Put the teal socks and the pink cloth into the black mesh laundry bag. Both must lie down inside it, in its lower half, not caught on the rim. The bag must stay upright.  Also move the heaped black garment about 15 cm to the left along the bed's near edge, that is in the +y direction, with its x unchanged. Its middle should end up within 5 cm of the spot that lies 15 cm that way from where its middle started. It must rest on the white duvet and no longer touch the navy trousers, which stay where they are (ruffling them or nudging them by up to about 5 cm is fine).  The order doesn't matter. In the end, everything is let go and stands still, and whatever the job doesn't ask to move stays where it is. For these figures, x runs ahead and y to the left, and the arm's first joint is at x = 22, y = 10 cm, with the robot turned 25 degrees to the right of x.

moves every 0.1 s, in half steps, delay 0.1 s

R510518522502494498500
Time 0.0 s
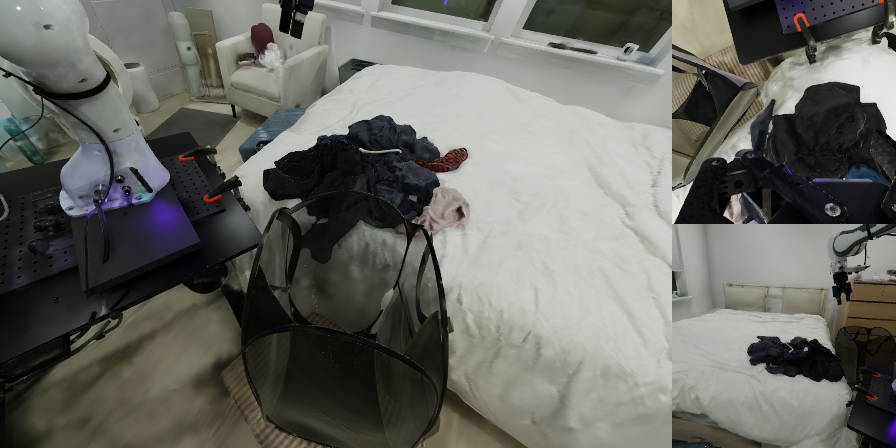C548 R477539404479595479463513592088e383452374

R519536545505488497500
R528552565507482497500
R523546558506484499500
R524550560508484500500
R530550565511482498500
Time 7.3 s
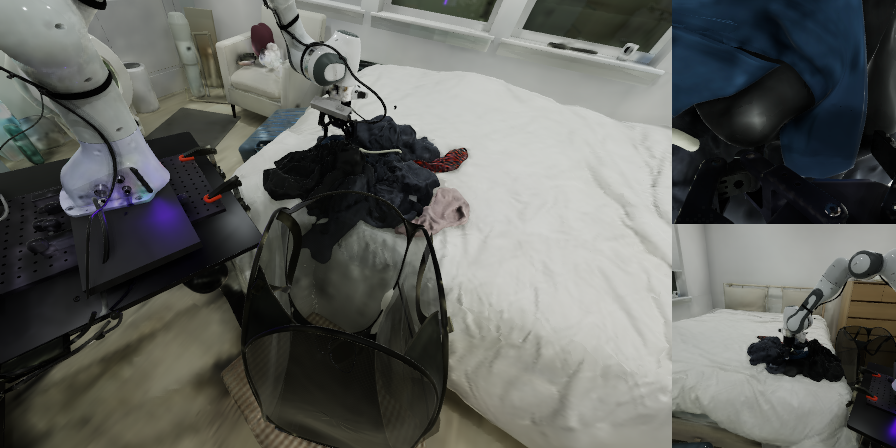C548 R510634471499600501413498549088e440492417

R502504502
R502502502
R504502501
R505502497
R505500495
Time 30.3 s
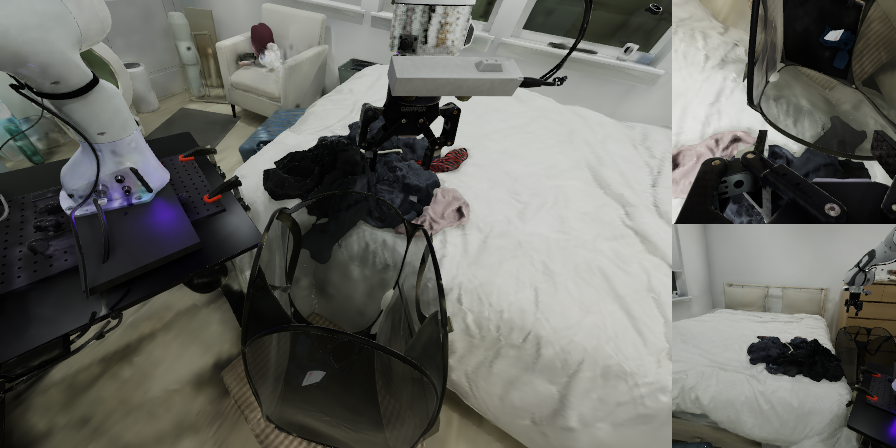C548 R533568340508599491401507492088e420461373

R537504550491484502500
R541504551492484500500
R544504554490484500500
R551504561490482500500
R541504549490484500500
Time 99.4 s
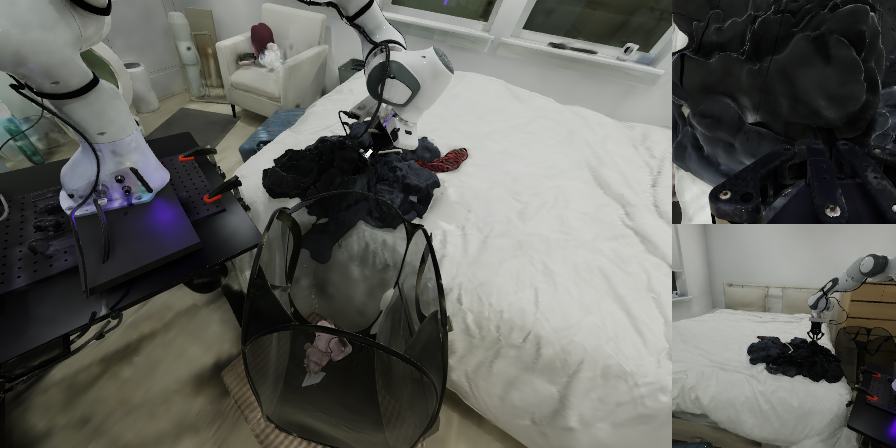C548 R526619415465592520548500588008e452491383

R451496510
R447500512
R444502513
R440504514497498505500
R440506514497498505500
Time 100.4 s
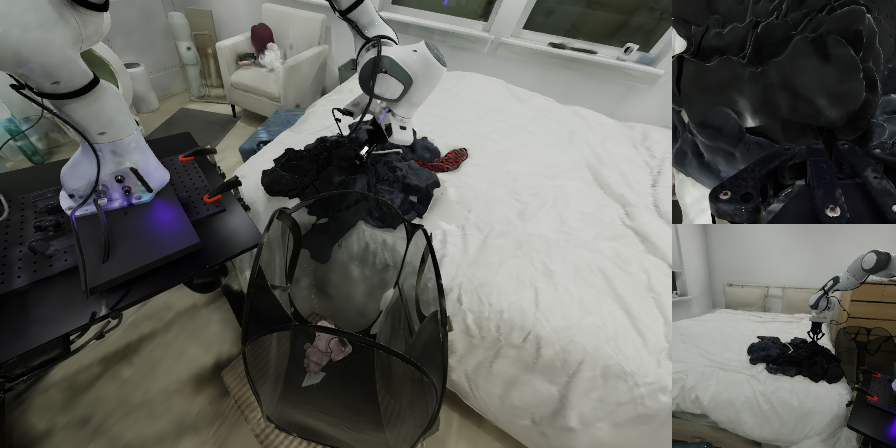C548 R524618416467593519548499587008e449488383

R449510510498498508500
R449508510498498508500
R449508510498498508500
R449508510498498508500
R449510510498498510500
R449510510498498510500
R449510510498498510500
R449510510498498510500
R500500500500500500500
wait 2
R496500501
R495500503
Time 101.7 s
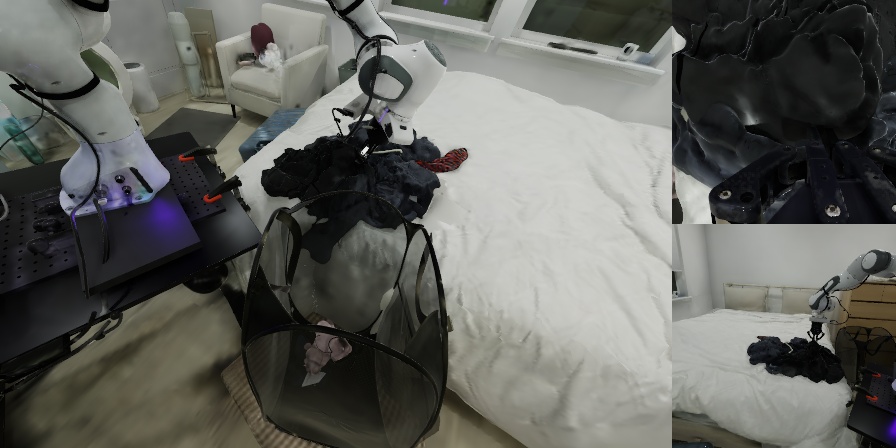C548 R525617416468593519549499587008e449487383

R495500503
R495500503
R495500503
R495500503
R495500503
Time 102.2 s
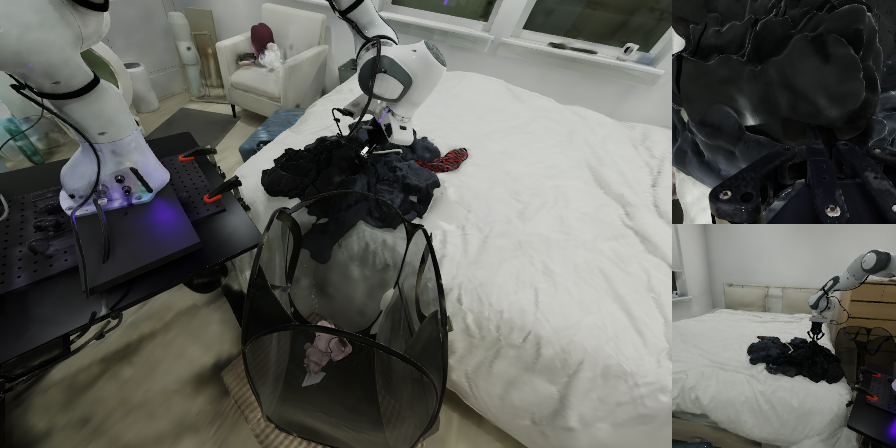C548 R525618416468593519549499587008e449487384

R496500501
R496500501
R496500501
R496500501
R496500501
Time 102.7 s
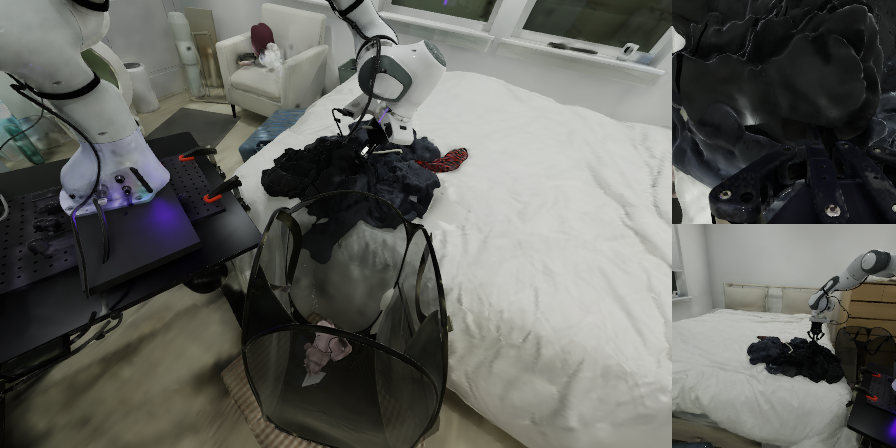C548 R525618416468593519549499587008e449487384

R496500501
R496500501
R496500501
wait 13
R509470496495506493506
R520438490489510485506
R523408497482518478516
R524384501477522471512
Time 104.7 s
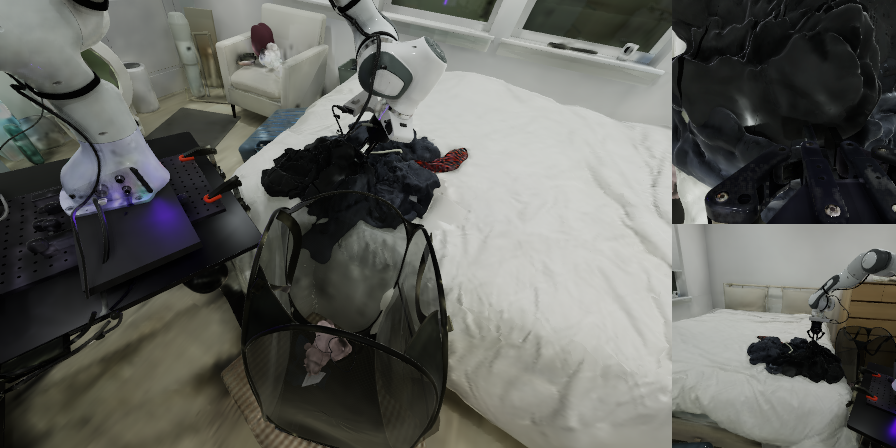C548 R525615417469593519550499587017e447485385

R512376523471524463539
R496374542468526459531
R479382561468526457540
R469388573468526457540
R479418545477520465540
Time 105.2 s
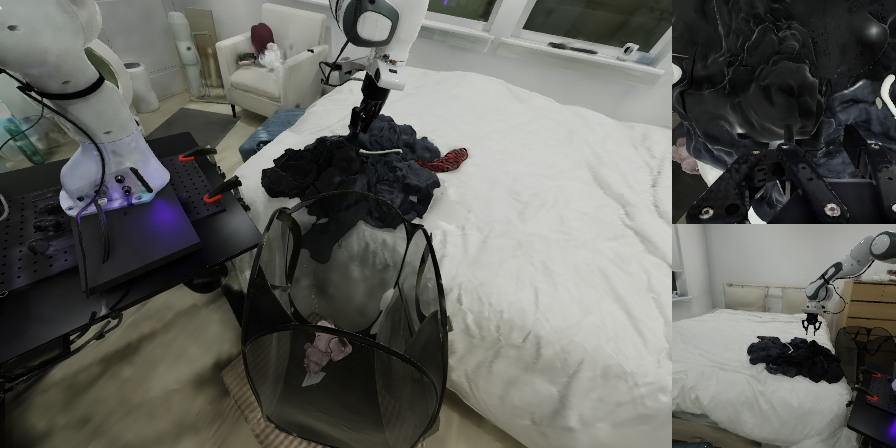C548 R523597429486599507561503579052e435473391

R496444511487514475531
R514468482493508482522
R530482465497506485512
R535486468497504485500
R533486478498502487500
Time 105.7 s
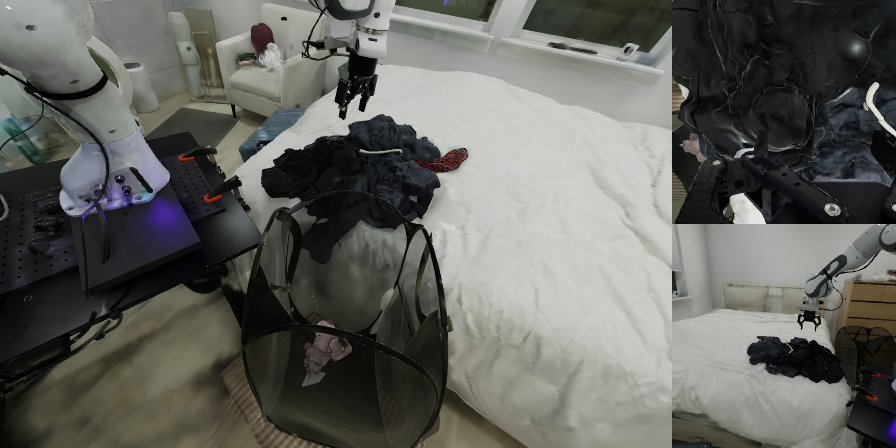C548 R518590434494600500566504575088e425466394

R523484486498502489500
R513486495499502494500
R505490497
R500494500
hold
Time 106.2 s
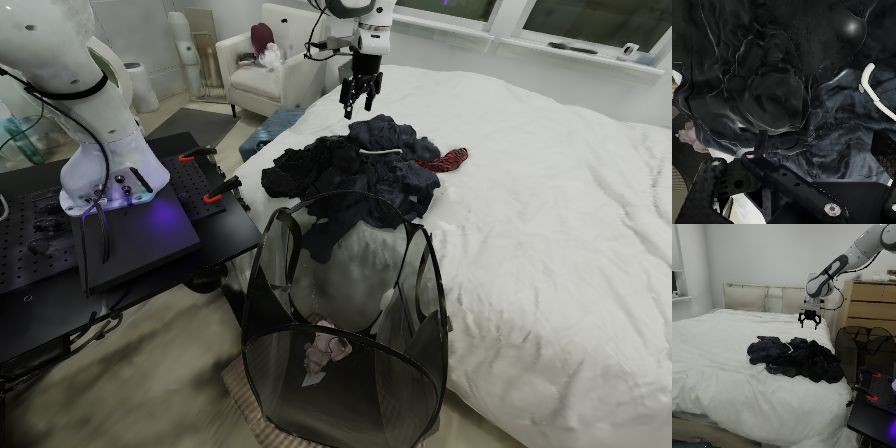C548 R522588432499600499567501574088e425466393

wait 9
R480504488
R462506476
R449506469
R454500474
R456494477
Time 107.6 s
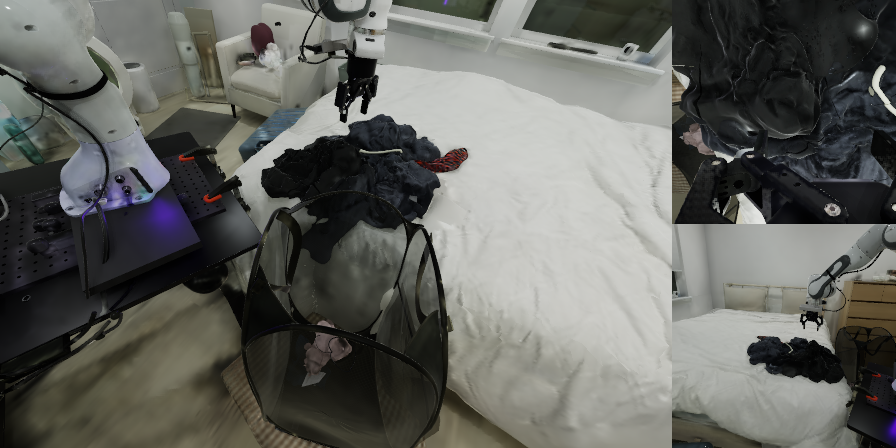C548 R518590430498600499568502573088e423464392

R462490478
R464492478
R467494481
R471494482
R475494485
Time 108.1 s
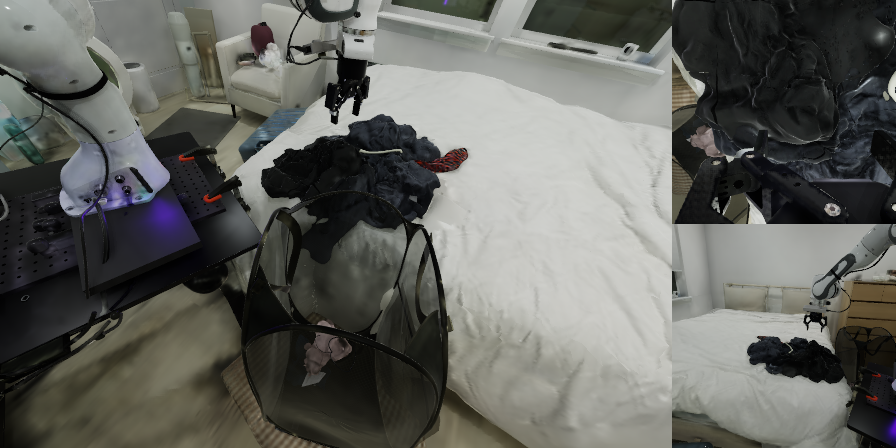C548 R512590427498600499568502573088e419462390

R477494485
R479494483
R480494486
R486494489
R491494492
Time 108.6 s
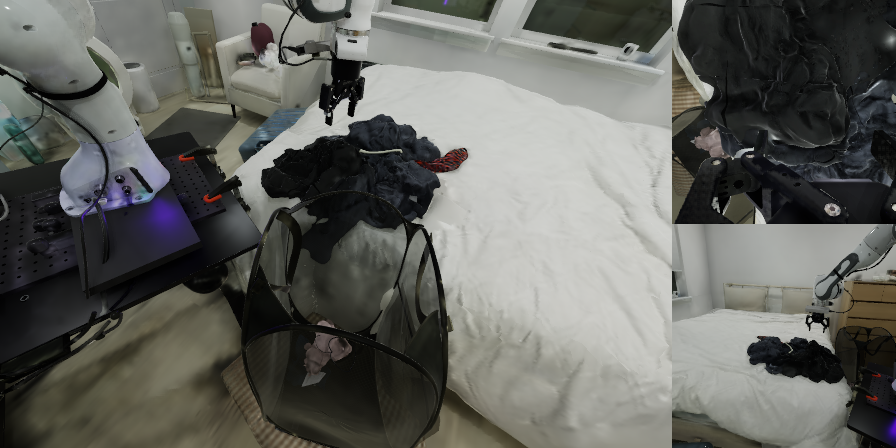C548 R509590425498600499568502573088e416460389

R495494493
R497494493
R497496493
R499496496
hold
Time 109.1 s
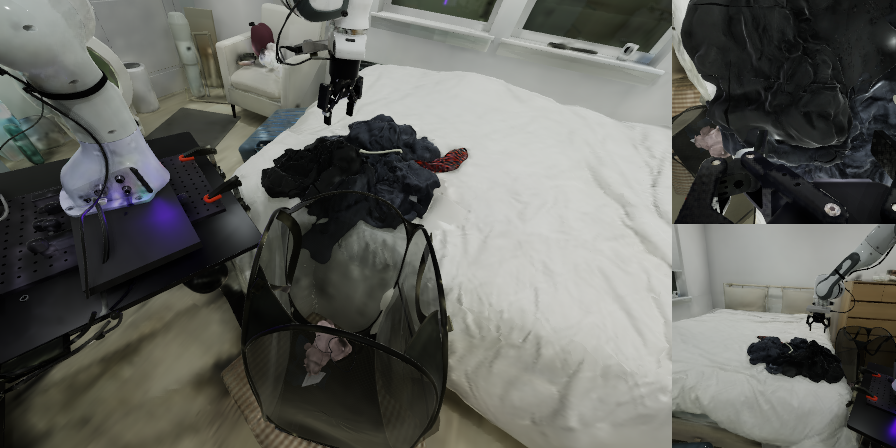C548 R508589424499600499568501574088e415460389

hold
hold
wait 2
R510522510494492509500
R523542517486482518500
R534562523478474526500
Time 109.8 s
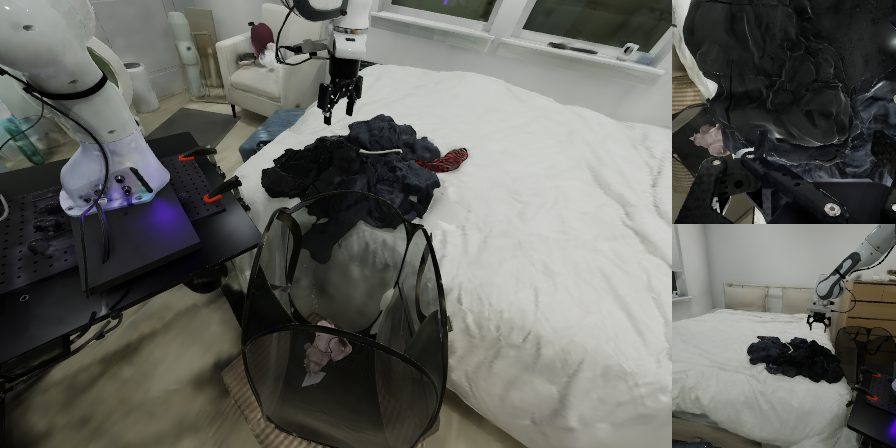C548 R508589423498600499566502575088e416460389

R549576528473472531500
R561584533471470533500
R565588532470470535500
R562584527473474531500
R557580522476476530500
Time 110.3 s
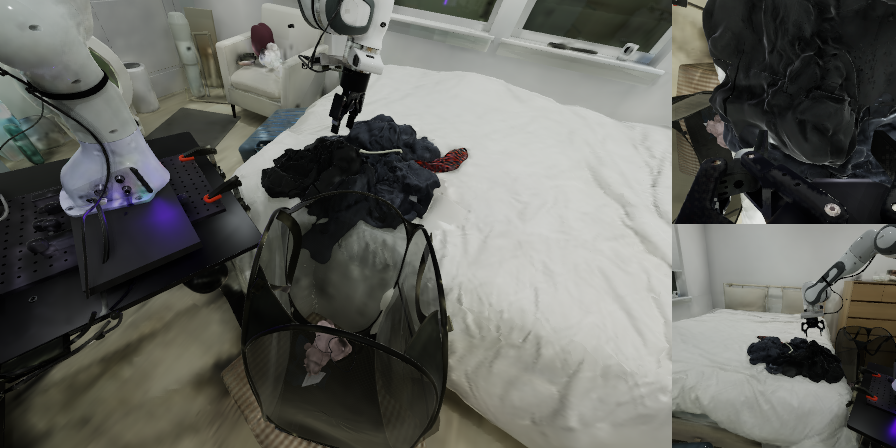C548 R512600427483597483549523584088e430470397

R542570513481484521500
R530560504487490512500
R519552496491496506500
R508542489493498505500
R506538489493498503500
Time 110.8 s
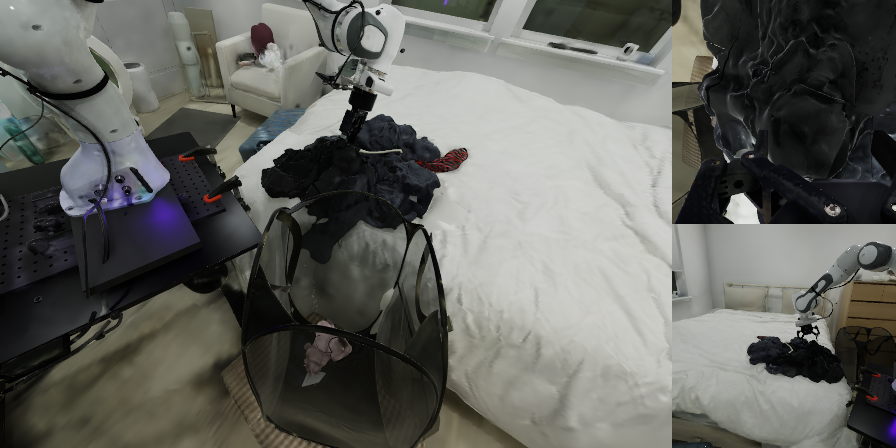C548 R515612428476594475539533586088e441483403

R508534491
R509534494
R509528498
R509526498
R507526495
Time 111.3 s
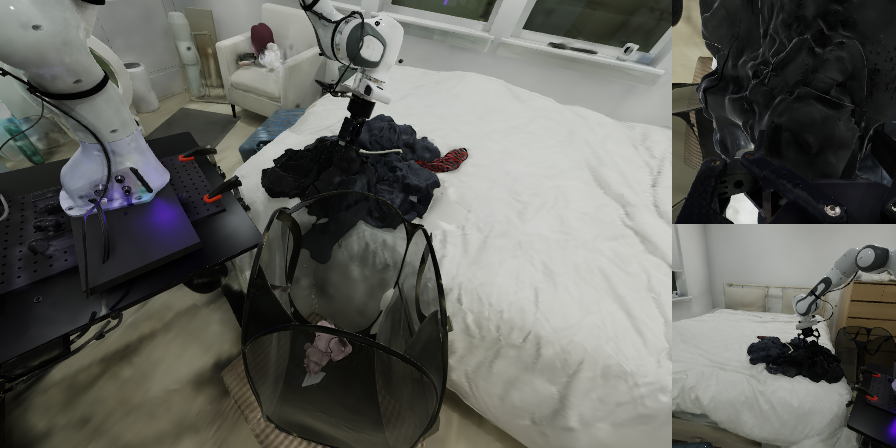C548 R514616427474593474539535585088e442485403

R507528495
R506530493
R505526495
R505522495
R505516497
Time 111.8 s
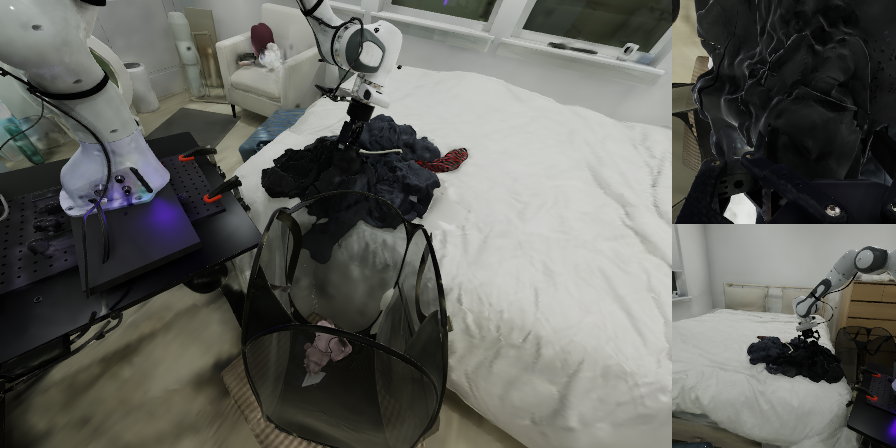C548 R514619426474593473539535585088e443486404

R505514497
R505512497
R505512497
R504512499
R504508501
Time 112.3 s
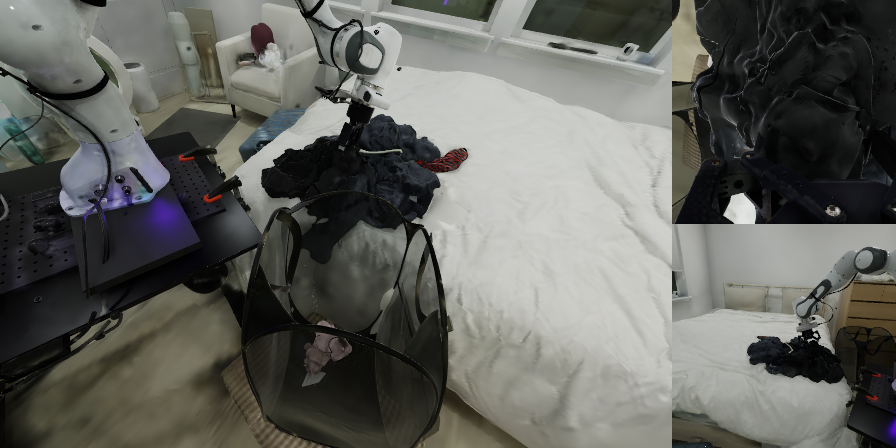C548 R514620426475593473538535585088e443486404

R504504501
R505500503
R505498503
R505498503
R504500503
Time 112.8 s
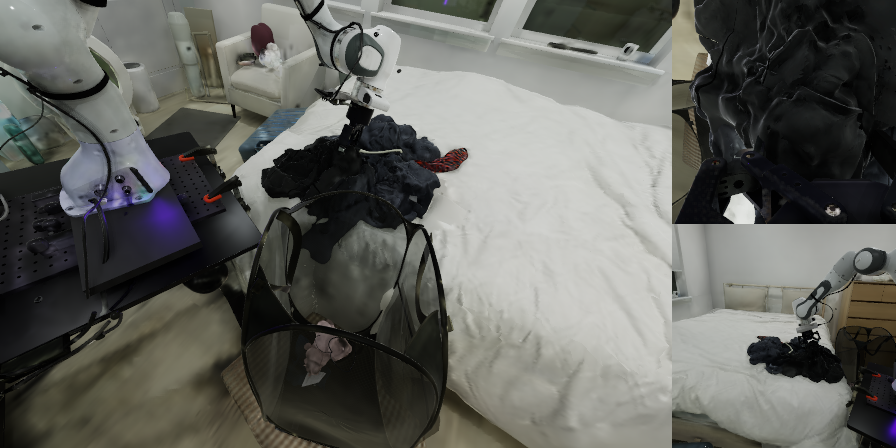C548 R515621426475593472538536585088e444487404

hold
hold
hold
hold
hold
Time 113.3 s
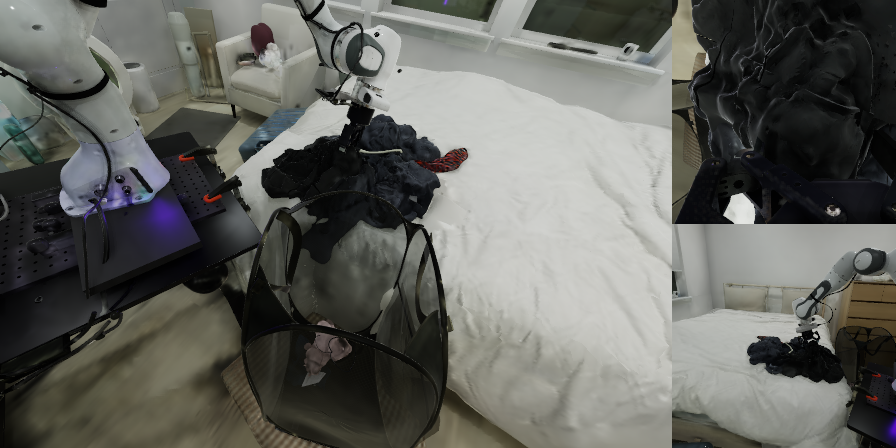C548 R515621426475593472539536585088e444487404

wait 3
R496504499
R495510497
R495512497
R495510497500500500460
R496510497500500500460
R494510499502502500460
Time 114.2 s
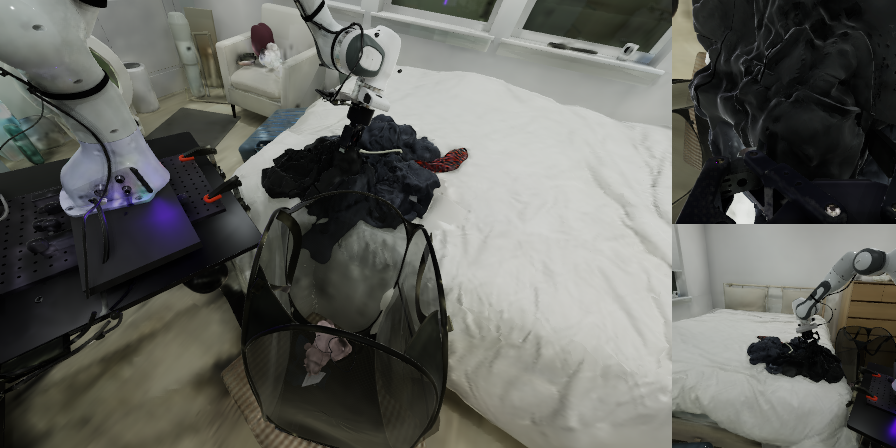C548 R515621426475593471538536585079e444487404

R491514502502502500460
R489516504504502501460
R489516504504502501460
R489516504504502501460
R489516504
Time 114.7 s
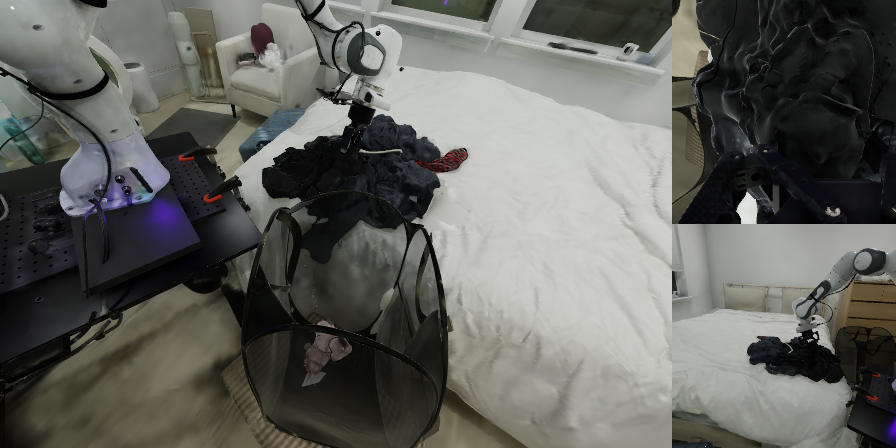C548 R516620425476593471538537585070e444487404

R489516504
R489516504
R489516504
R489516504
R489516504
R489516504
R489516504
R489516504
R489516504
R489516504
R489516504
R489516504
R489516504
R489516504
R489516504
R489516504
R489506504
R489496504
R487486505
R487478505
R484468507
R484460507
R482452507
R482444507
R479452504502500502460
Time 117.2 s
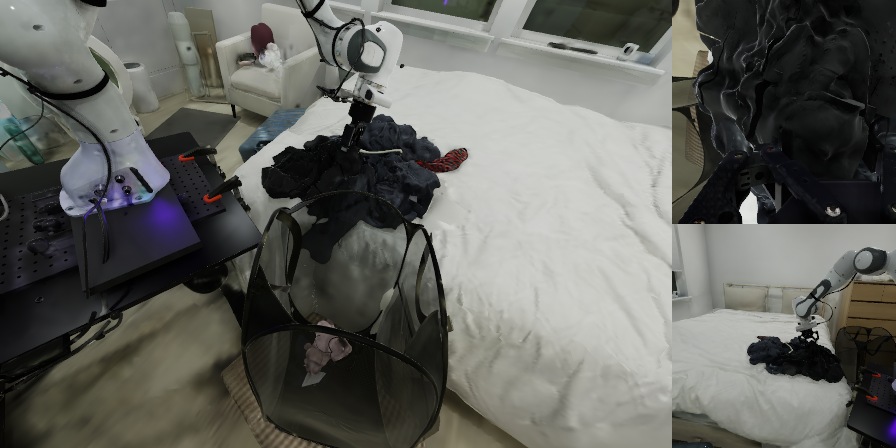C548 R516618426476593472539536585063e443486404

R477462503501500504460
R477470501501500504460
R478470500501500504460
R480470500501500504460
R480470500
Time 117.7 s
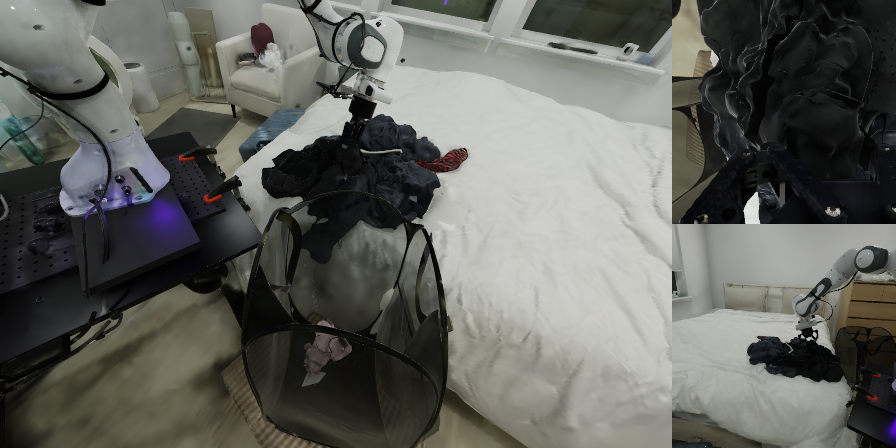C548 R516616426477593472539536585058e442485404

R480472500
R482478498
R489486496
R495494495
R501500496
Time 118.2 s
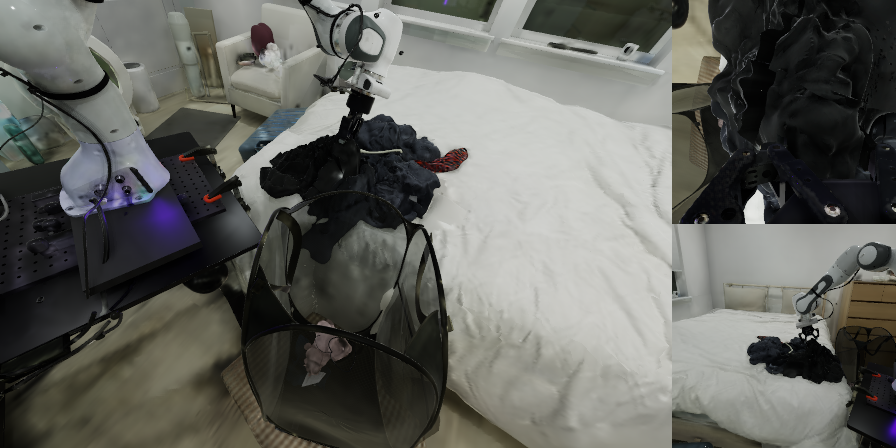C548 R513612427475593472539536585058e441483403

R505502497
R507502497
R507502497
R507502497
R507502497
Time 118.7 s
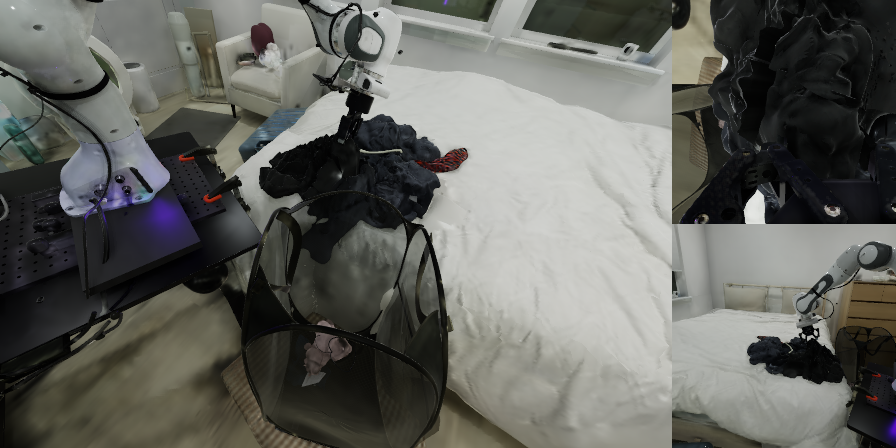C548 R513612427475593472539536585058e440482403

R507502497
R507502497
R506502499
R506502499
R506502501
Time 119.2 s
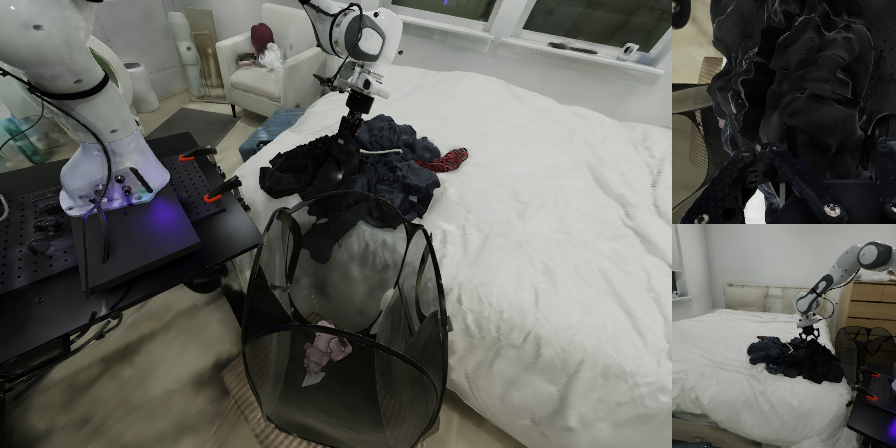C548 R513612426474593472539536585058e440482403

R506502501
R492500509502500500490
R479498514504500501490
R465496521507500504490
R452492527509502504490
R441490529509502504490
R435486530509504504490
R435486528509504504490
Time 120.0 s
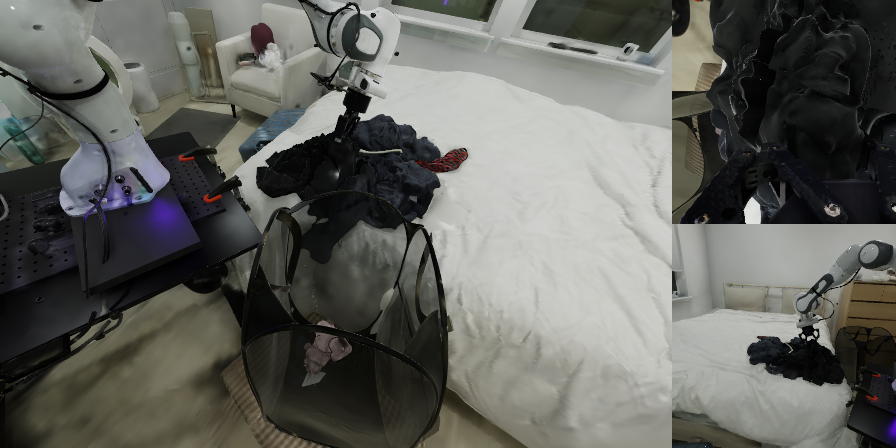C548 R509612429472593475538535586057e439481403

R439488526510504502490
R447490522508504502490
R456492517508504500490
R460494514506502499490
R462494515506502499490
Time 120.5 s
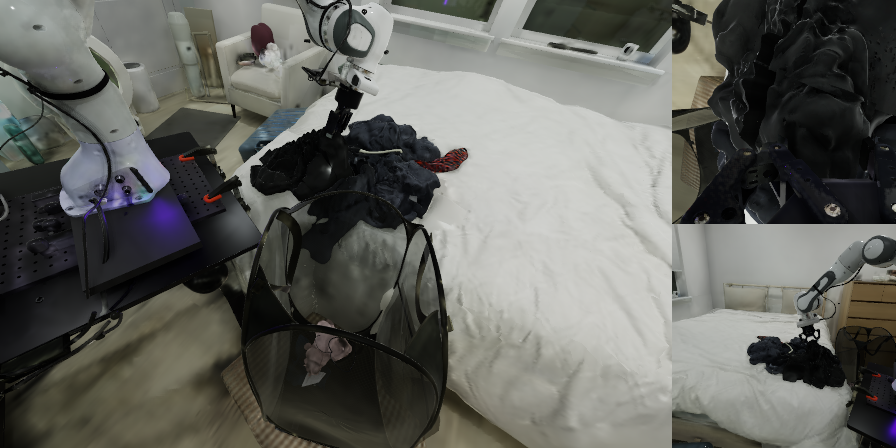C548 R503611432470593478537533587057e437478402

R462494515506502501490
R462494517506504501490
R462494515506504501490
R467494514506504499490
R473494511504502499490
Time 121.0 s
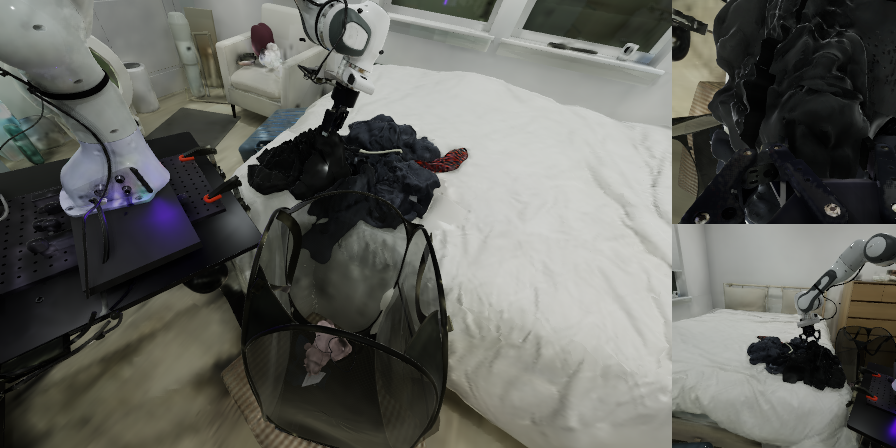C548 R500610433469593479537532587056e435477402

R478496510
R480496508
R480498508
R480498508
R482498507
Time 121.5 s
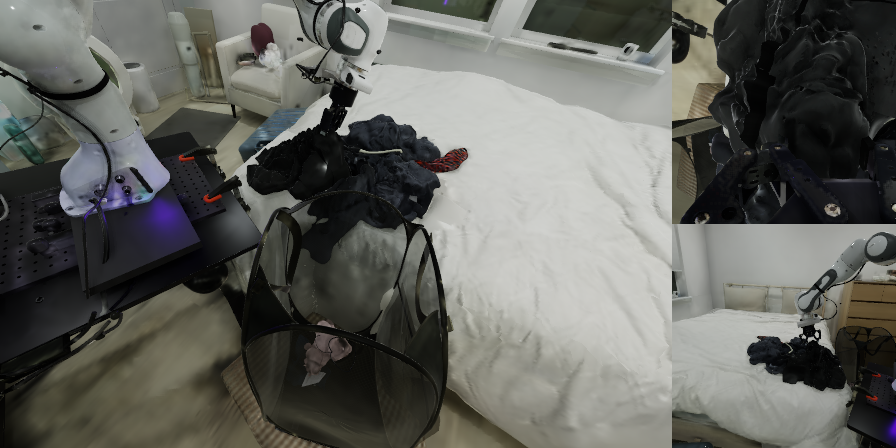C548 R499610434469593480537531587056e435476401

R487496503
R493498503
hold
hold
R502502498
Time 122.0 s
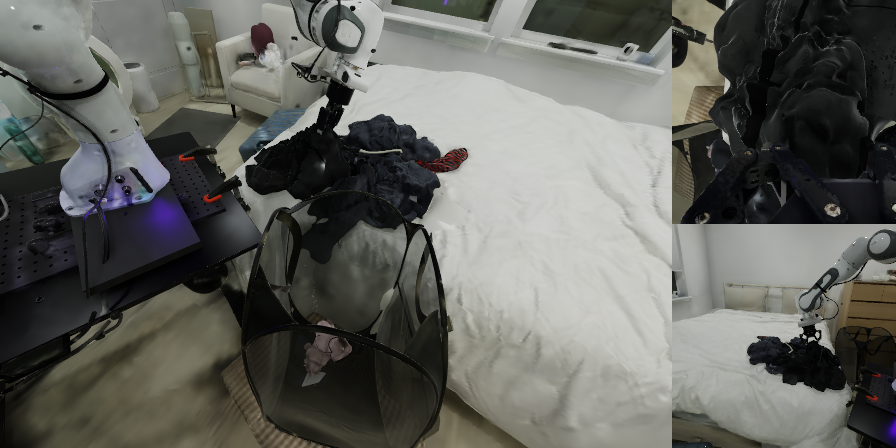C548 R496609434469593481538530588055e433474401

R504502499
R504502499
R504502499
R504502499
R504502499
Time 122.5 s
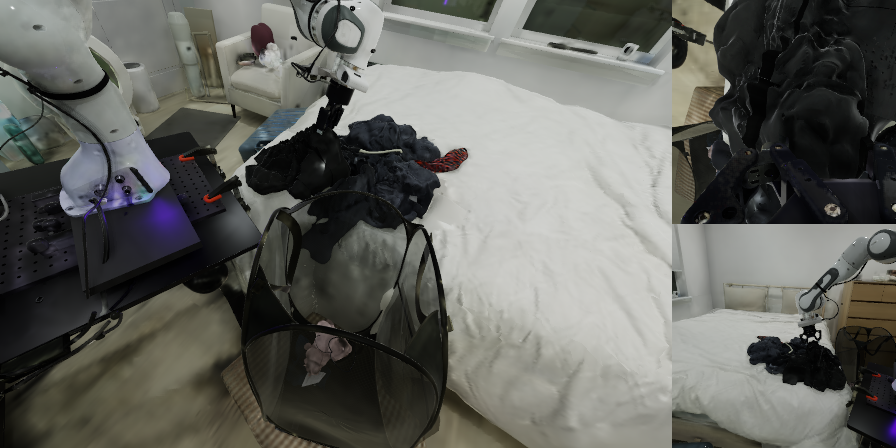C548 R496609434469593481538530587055e433474401

R504502499
R504502499
R487500505502500500490
R469498512
R451498519504500499490
R436494524
R426490524506502499490
R419490526506500499490
R432492521
